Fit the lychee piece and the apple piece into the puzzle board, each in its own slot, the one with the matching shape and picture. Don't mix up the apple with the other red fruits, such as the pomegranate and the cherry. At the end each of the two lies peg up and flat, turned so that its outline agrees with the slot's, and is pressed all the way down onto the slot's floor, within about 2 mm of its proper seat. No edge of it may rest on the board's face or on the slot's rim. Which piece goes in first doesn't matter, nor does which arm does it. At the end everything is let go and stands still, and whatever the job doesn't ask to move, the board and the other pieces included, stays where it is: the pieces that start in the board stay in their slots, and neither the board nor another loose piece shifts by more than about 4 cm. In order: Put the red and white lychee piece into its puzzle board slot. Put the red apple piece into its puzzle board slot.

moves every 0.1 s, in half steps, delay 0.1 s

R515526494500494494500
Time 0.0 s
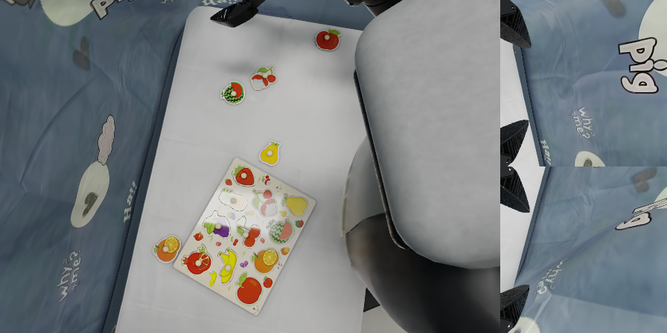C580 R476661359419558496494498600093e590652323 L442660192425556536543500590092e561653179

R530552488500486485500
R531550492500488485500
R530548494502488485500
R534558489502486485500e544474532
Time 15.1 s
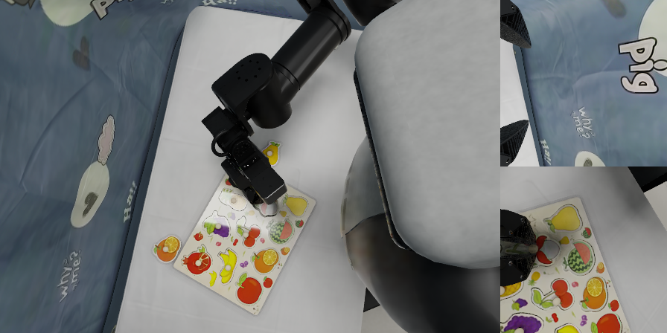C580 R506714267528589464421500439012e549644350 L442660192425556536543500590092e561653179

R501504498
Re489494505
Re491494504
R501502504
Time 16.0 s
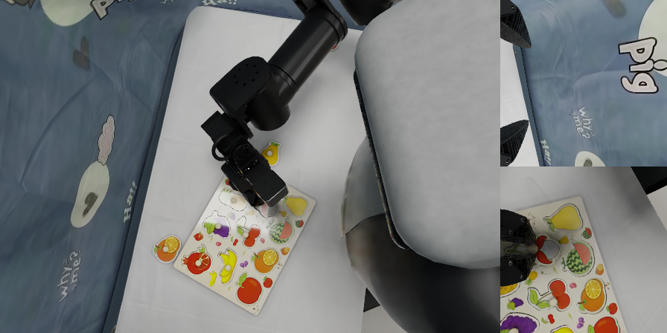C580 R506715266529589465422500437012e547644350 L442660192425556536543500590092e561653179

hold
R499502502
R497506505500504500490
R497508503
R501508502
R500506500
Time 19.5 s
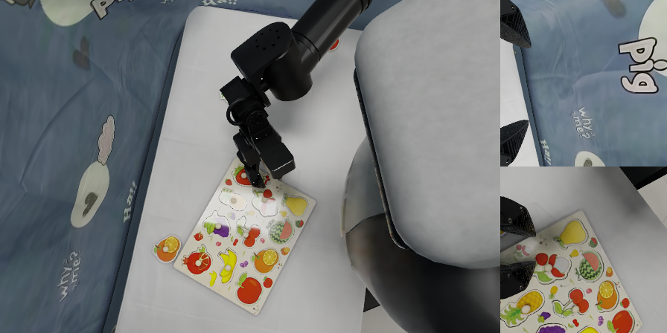C580 R511711280520588457410500457033e561635364 L442660192425556536543500590092e561653179

R528492561498526499500
R528492567498528499500
R528496565499524498500
R528496565499524498500
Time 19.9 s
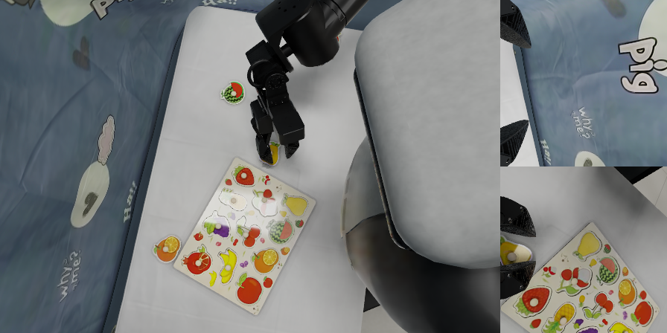C580 R516710292512587452403500475033e572623373 L442660192425556536543500590092e561653179

R530496567498528499500
R528498565499524498500
R531498564499522498500
R530496567498526499500
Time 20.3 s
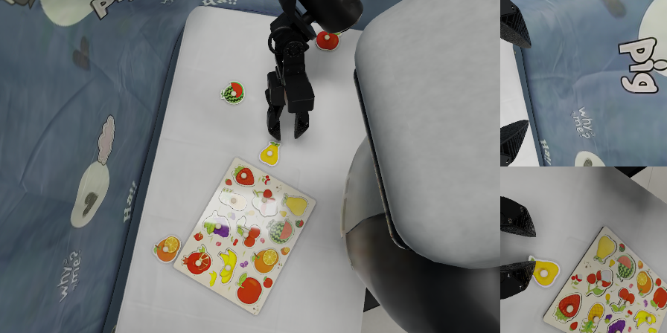C580 R520709304503586448400499494033e577607381 L442660192425556536543500590092e561653179

R532500566499524498500
R532502566499524498500
R533500570499526498500
R535504569501522498500
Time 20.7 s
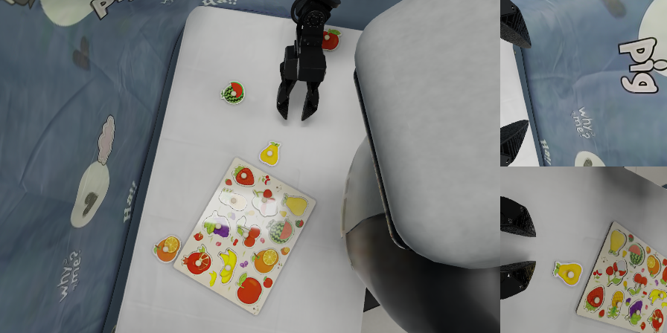C580 R525708317492584447401498513033e574588386 L442660192425556536543500590092e561653179

R538504566499522496500
R537502569497526497500
R532506568501524498500e471454499
R536506567501524498500e477466498
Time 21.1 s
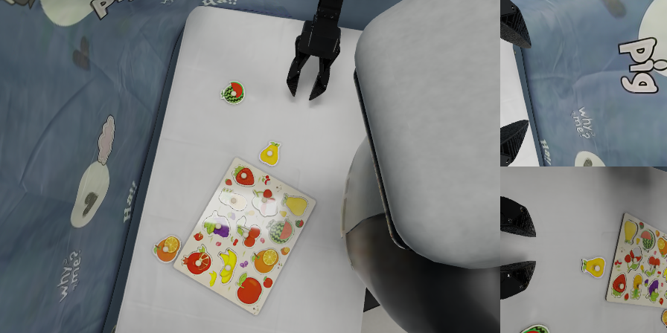C580 R530708330483584448405499530033e569576387 L442660192425556536543500590092e561653179

R536502565498526499500
R534504567499526498500
R534506567499526498500
R532504568498526499500
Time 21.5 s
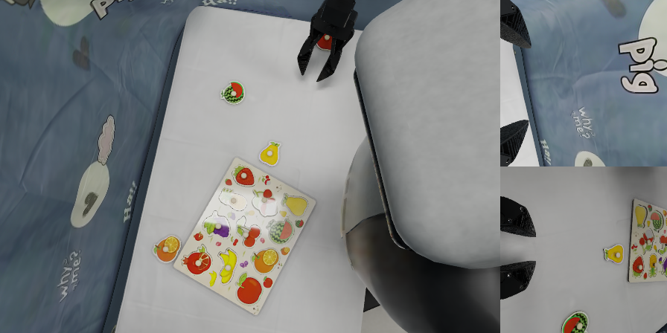C580 R535708341472582450412499548033e568572386 L442660192425556536543500590092e561653179

R534506566499524498500
R532506566500524500500
R532504566498528501500
R533506564499526498500
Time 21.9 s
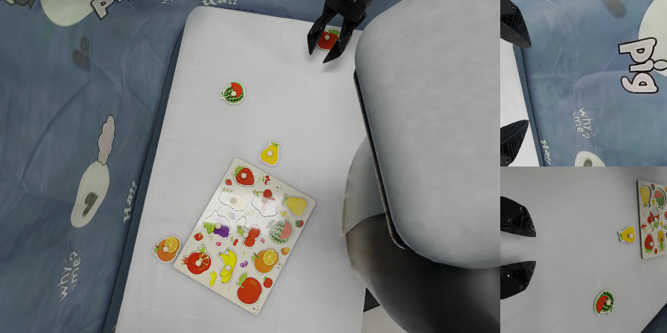C580 R540708355463581455422500563033e570573387 L442660192425556536543500590092e561653179

R528506552499520498500
R522506544500518500500
R520506538500516500500
R518504528498512501500
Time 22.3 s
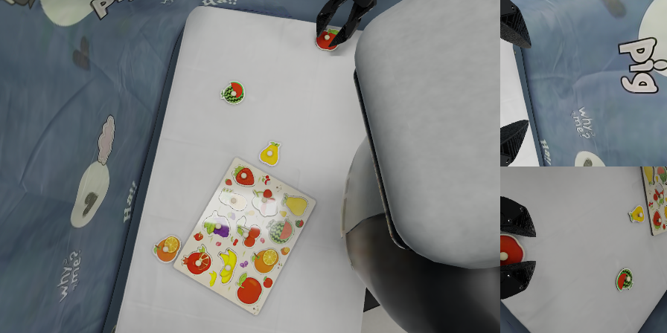C580 R545709364457581460432500573033e572576387 L442660192425556536543500590092e561653179

R512502522498508501500
R511504518500508500500
R508504514500506500500
R507504511500506500500
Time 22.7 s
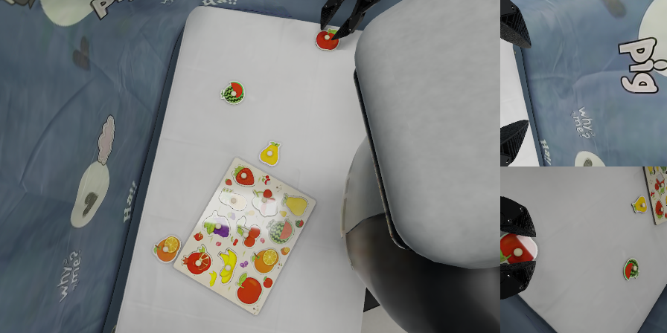C580 R546709368454580462436500577033e574578387 L442660192425556536543500590092e561653179

R505504511
R504504509500504500500
R504504509500506500500
R506502509498506501500
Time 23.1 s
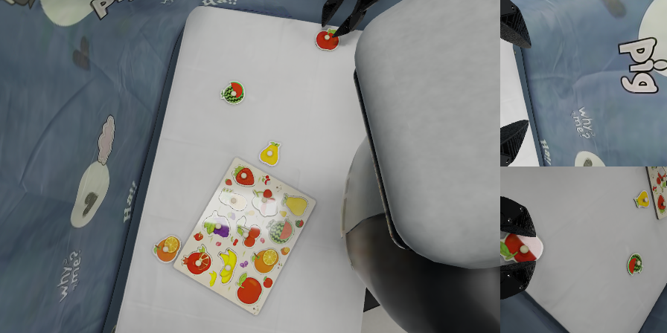C580 R547710370453580463438500579033e575579386 L442660192425556536543500590092e561653179

R506502507
R505502503
hold
hold
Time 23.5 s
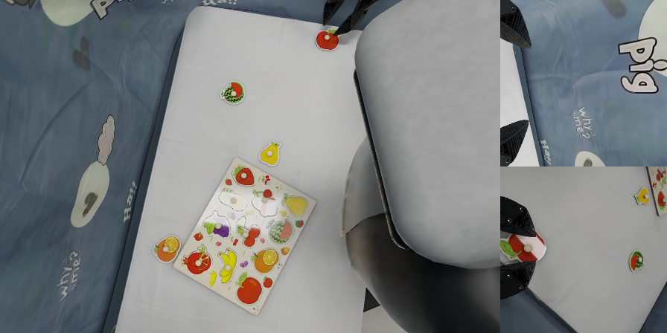C580 R548710371452580464439500579033e576581386 L442660192425556536543500590092e561653179

hold
R499510498500500500495
R499522498500500500495
R498516499
R494514502
R495516503
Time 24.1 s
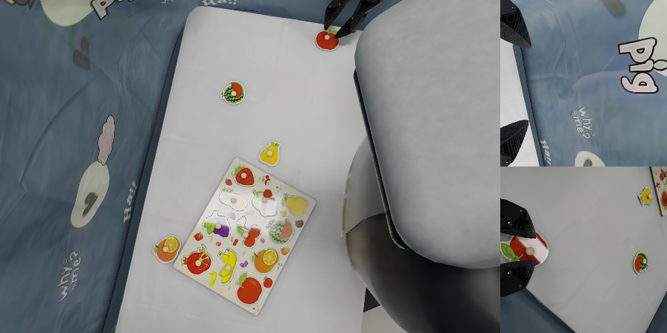C580 R548714371453580464439501580028e577583386 L442660192425556536543500590092e561653179

R496516501
R496508501
R494508502
R494510502
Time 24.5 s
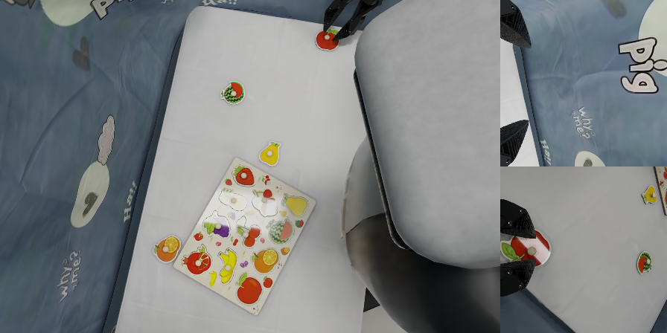C580 R549716371453580464439501580028e578585386 L442660192425556536543500590092e561653179

R494510502
R496506501
R496506501
R496508501
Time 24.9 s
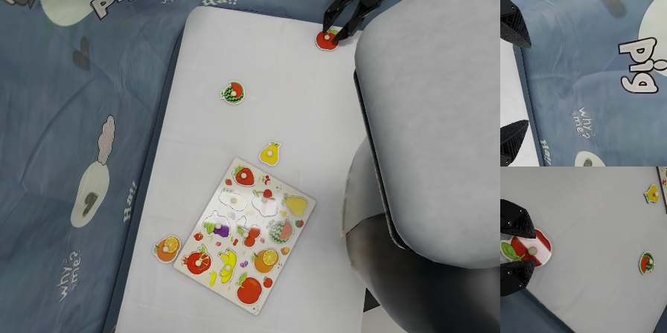C580 R549718371453580464440501580028e579587386 L442660192425556536543500590092e561653179

R494506502500500500471
R494502502500500500471
R492500502501500502481
R494500502501500502489
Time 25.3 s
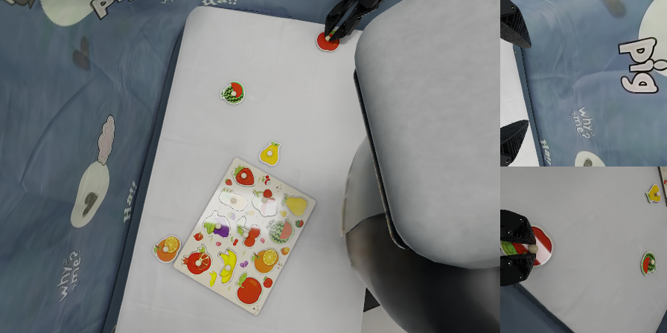C580 R549719371453580463439501580011e580588385 L442660192425556536543500590092e561653179

R494500502502500501489
R494500502502500501489
hold
hold
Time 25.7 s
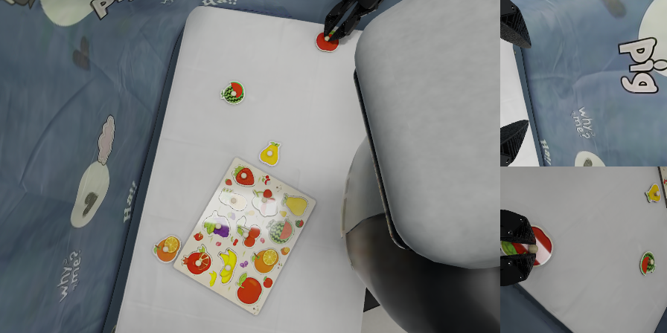C580 R548719370452580464439500580011e579587386 L442660192425556536543500590092e561653179

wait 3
R499482498
R498466494500498500490
R494466462498490499490
R487476435498484499490
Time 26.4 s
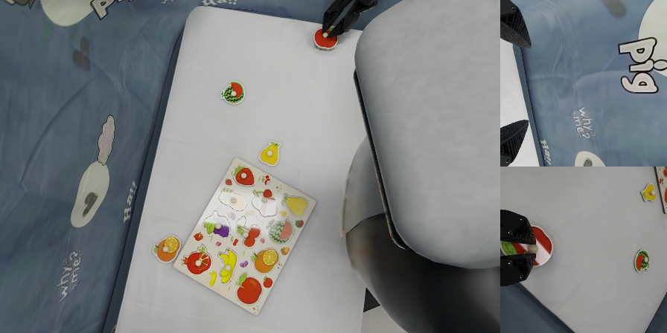C580 R547714369454581463437499578011e577583386 L442660192425556536543500590092e561653179

R482482441498488501490
R477484444498488501490
R479488435498486499490
R470486425497484503490
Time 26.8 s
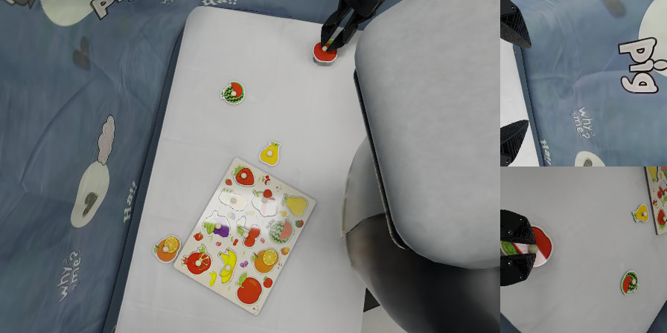C580 R543712357458581459430500571011e573578387 L442660192425556536543500590092e561653179

R478488450499490502490
R480490449498490501490
R480492439500486500490
R471488423496484501490
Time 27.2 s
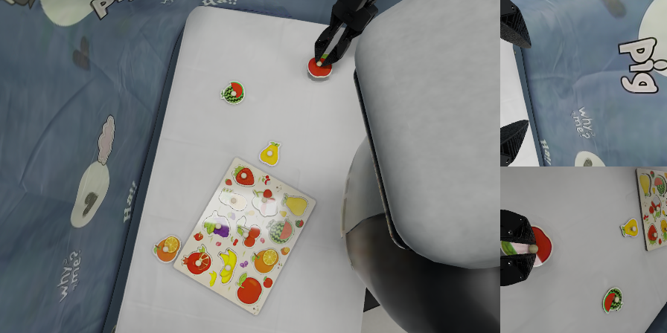C580 R540711346462581455424500565011e571576387 L442660192425556536543500590092e561653179

R480490447496490501490
R480490447499490502490
R481494437500486500490
R470488419496484501490
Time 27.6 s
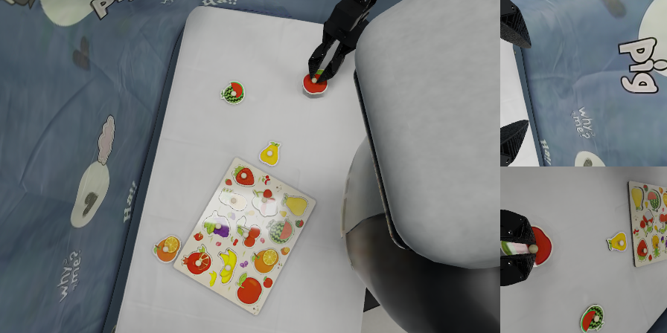C580 R536710335466581453418500558011e571576387 L442660192425556536543500590092e561653179

R479492444496488501490
R479492444497490503490
R479496437498486501490
R472490416496484501490
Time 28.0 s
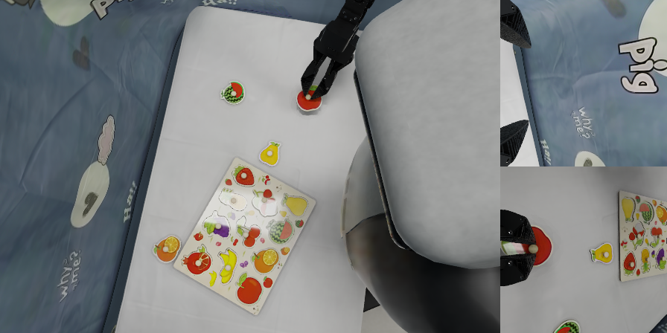C580 R532710324471581449413500550011e572579387 L442660192425556536543500590092e561653179

R477490444497490503490
R478490442497490503490
R481496437498486501490
R472488416494484502490
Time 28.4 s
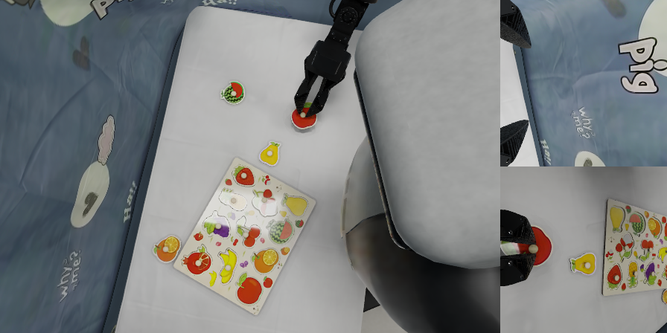C580 R528710312475581447409500542011e574585386 L442660192425556536543500590092e561653179

R477492446496490501490
R477490444497490503490
R479496435500486500490
R472490416496484501490
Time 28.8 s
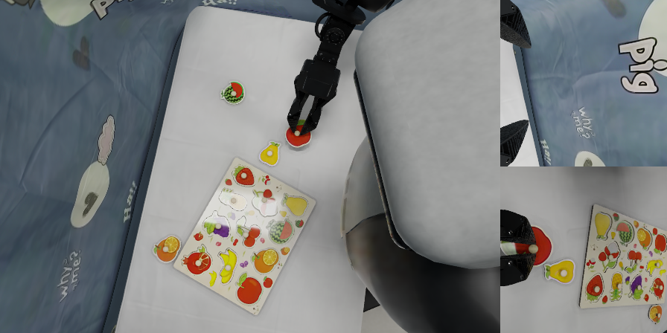C580 R525710301481582445406501533011e578596384 L442660192425556536543500590092e561653179

R474488443495490503490
R477492444497490503490
R483498436498486501490
R476490415494484502490
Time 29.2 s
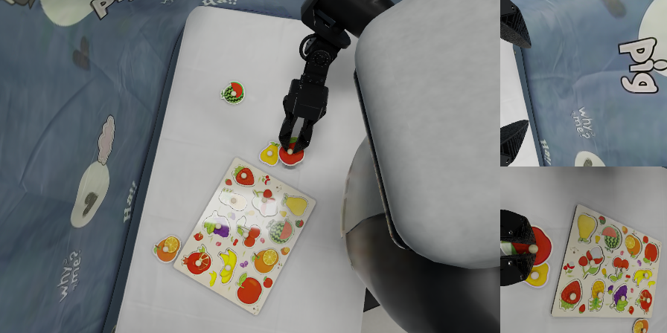C580 R520709290485581443403500525011e580610379 L442660192425556536543500590092e561653179

R483494444496490501490
R483494443496490501490e491560465
R483500436499486498490
R478494417496484499490
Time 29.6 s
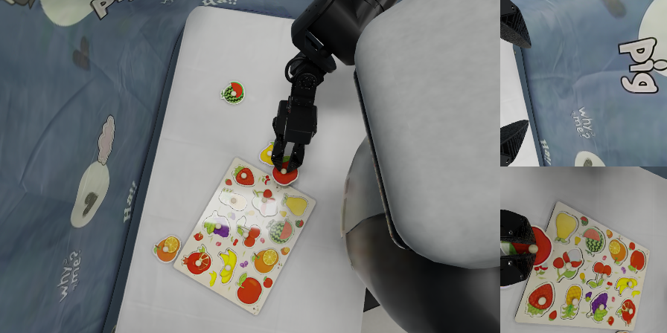C580 R516709279490581442401500517011e578624372 L442660192425556536543500590092e561653179

R485494444498488501490
R486498448498488501490
R483500436498486501490
R479498421498484501490
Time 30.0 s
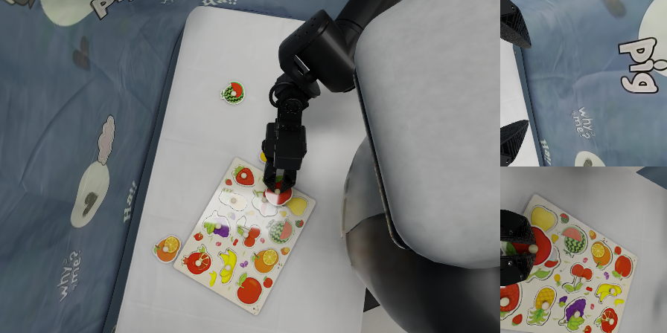C580 R511709267495581441400500508011e571634365 L442660192425556536543500590092e561653179

R488498445498488501490
R486498448498486501490
R484502440500484500490
R478498423498482501490
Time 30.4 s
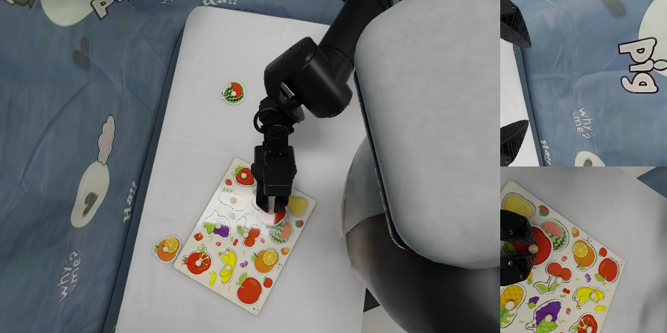C580 R508709256500580441400500499011e562641357 L442660192425556536543500590092e561653179

R488500447498488501490
R487502450500488500490e466522457
R486504438500486500490
R480500423498484501490
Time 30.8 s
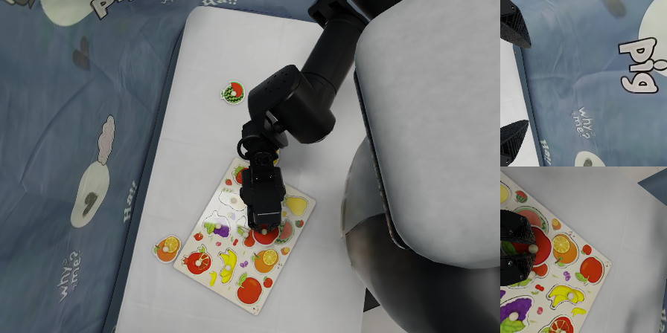C580 R504710244505580441400500491011e552646348 L442660192425556536543500590092e561653179

R489502451500488500490
R487502450500486500490
R486506438500484500490
R481504428498482501490
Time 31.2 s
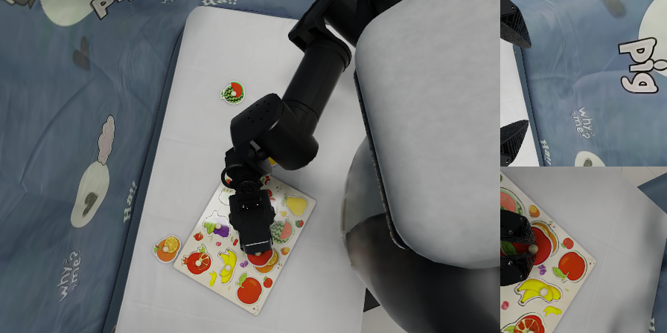C580 R500710233511580441402500482011e543648338 L442660192425556536543500590092e561653179

R489504451500488500490
R490506461500490500490
R494506460500490500490
R494504460500490500490
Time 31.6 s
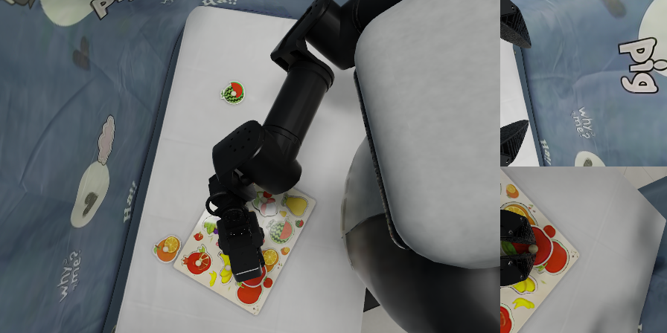C580 R496712224515580442403500475011e536648329 L442660192425556536543500590092e561653179

R497504466500490500490
R498504476500492500490
R501504481499494498490
R502506483
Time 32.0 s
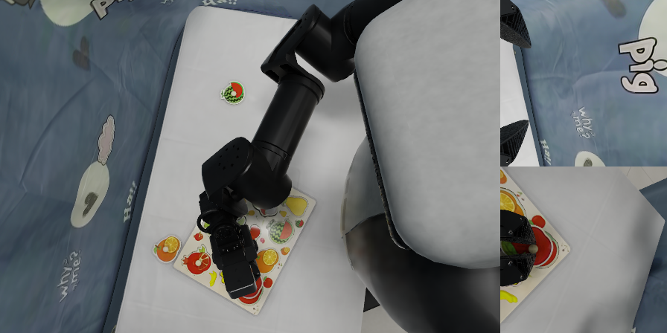C580 R495712219517580443404500471011e532648324 L442660192425556536543500590092e561653179

R502506485500494500490
R503504487498494501490e482492494
R503504487e482492496
R501506489500496500490
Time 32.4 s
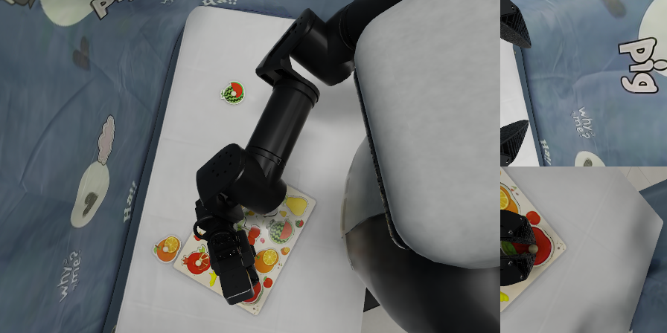C580 R494713217518580443405500469011e530647322 L442660192425556536543500590092e561653179

R503504487
R505500488
R507500494
R507500496
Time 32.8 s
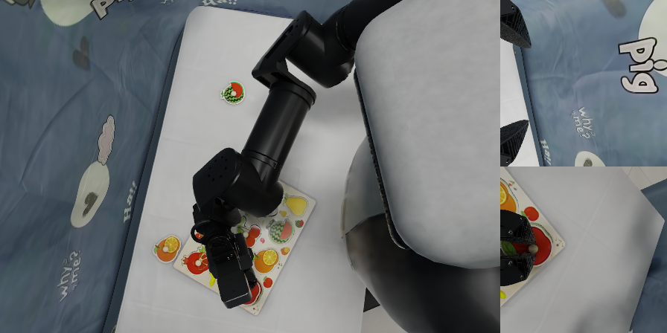C580 R494714216519580443405500469011e529646321 L442660192425556536543500590092e561653179

R507500496
R507500496
R507500496
R505500497
R504500499
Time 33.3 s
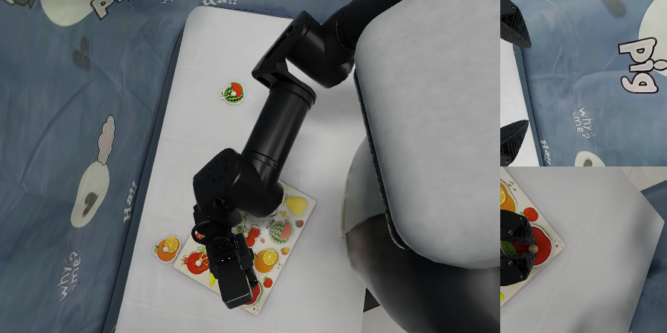C580 R494714216519580443405500468011e529646321 L442660192425556536543500590092e561653179

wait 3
R504504501500496500490
R508508500
R505508503
R501506502
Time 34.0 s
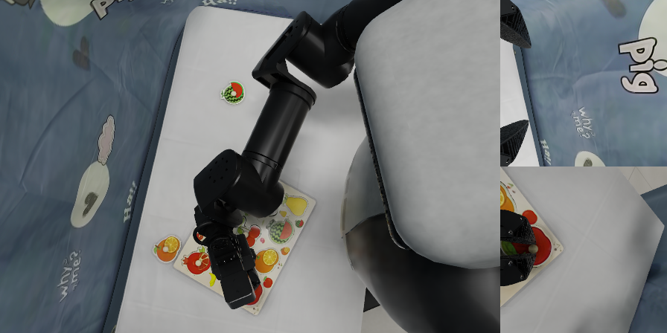C580 R496715215521580444406500466011e528646321 L442660192425556536543500590092e561653179

R498508501
R499510502e490494503
R499508502e488492503
R495506503
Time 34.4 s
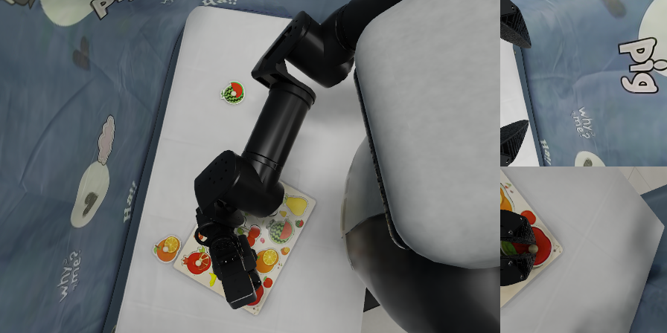C580 R496716215521580443406500466011e528646321 L442660192425556536543500590092e561653179

R495506503
R499504502
R498504501
R498504501
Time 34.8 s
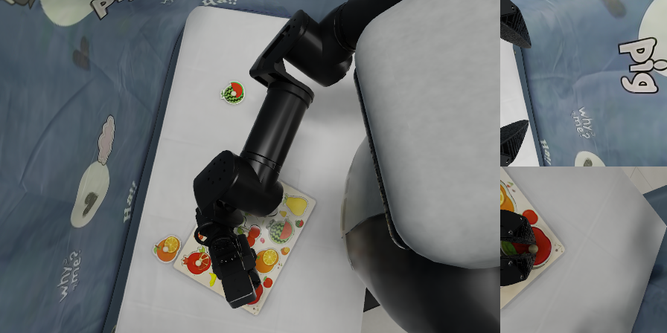C580 R496717215521580443406500466011e527646322 L442660192425556536543500590092e561653179

R497506503
R497506503
R497508503e488492503
R497508503e488494503
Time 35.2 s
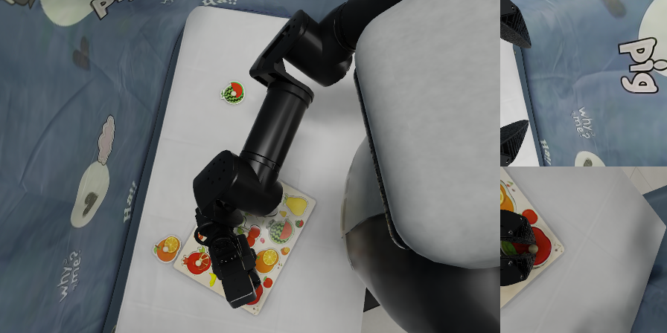C580 R496717214521579443406500466011e527645322 L442660192425556536543500590092e561653179

R498508507
R498508507
R498508507
R498506507
R498506507
R498506507
R498506507
R498506507
R498506507
R498506507
R498506507
R498506507
R498500507
R498492507
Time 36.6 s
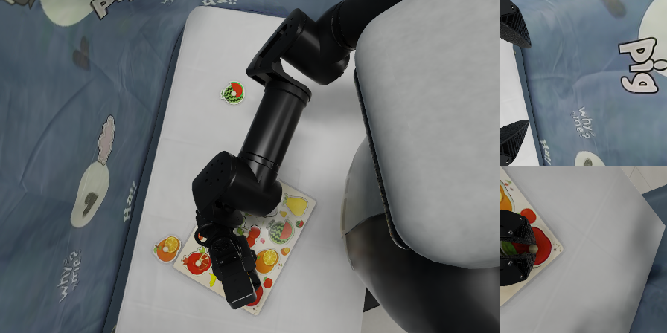C580 R496717215521580443406500466011e526645322 L442660192425556536543500590092e561653179

R497490505
R498488499
R498492494
R498496494
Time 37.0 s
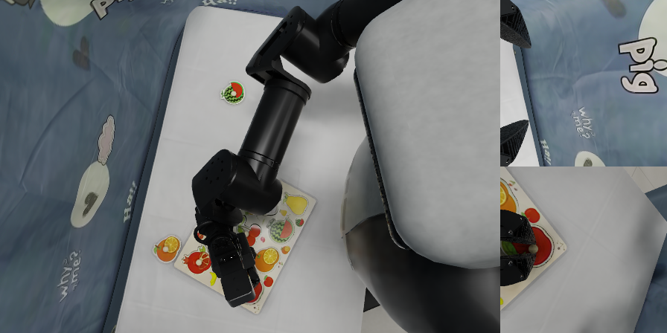C580 R495717216520581444406500466011e526645323 L442660192425556536543500590092e561653179

R500496494
R500494492
R500492492
R500492492
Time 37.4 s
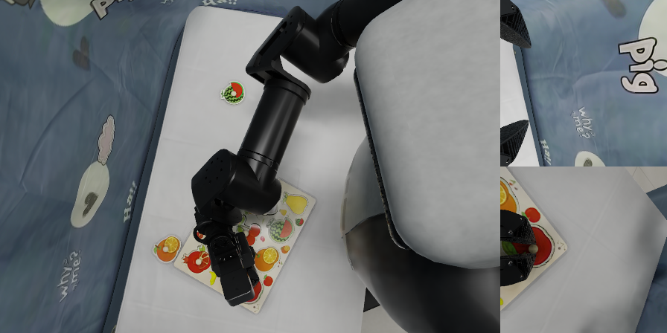C580 R495717217520581444406500466011e526645323 L442660192425556536543500590092e561653179

R502490491
R502490491
R500492492
R500496494
R499496496
hold
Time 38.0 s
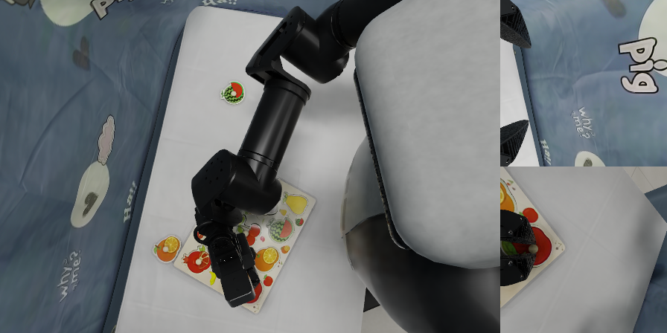C580 R495717216520580444406500466011e526645323 L442660192425556536543500590092e561653179

hold
R499496498
R499492498
R501492502
R500494506
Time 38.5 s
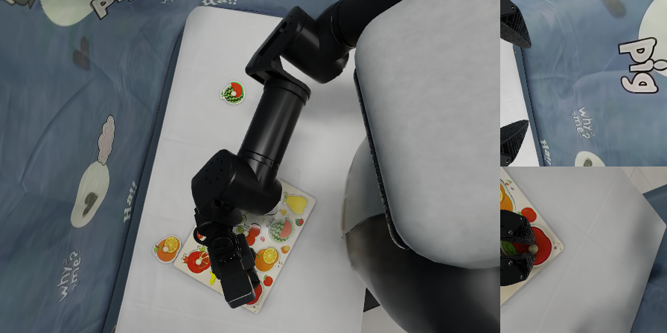C580 R495715215520580443406500466011e526644323 L442660192425556536543500590092e561653179

R500502508
R498508507
R499508504
R501506504
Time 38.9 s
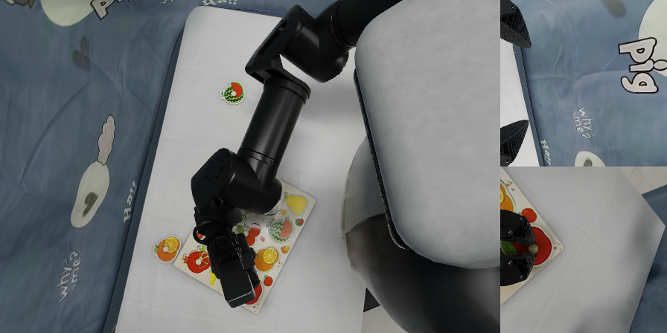C580 R495716216520580443406500466011e526644323 L442660192425556536543500590092e561653179

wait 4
R503504503
R503504505
R503506505
R502504501
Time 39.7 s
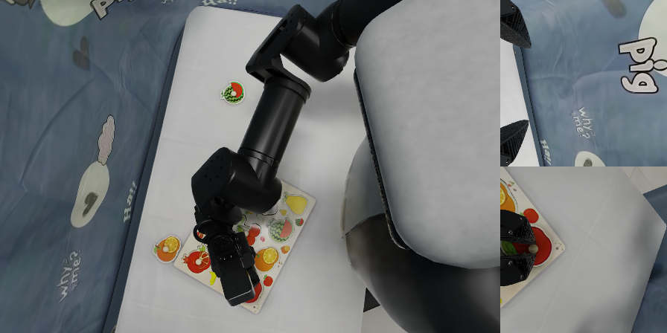C580 R495716216520580443406500466011e526645323 L442660192425556536543500590092e561653179

R502506501
R501506502
R501506502
R502506499
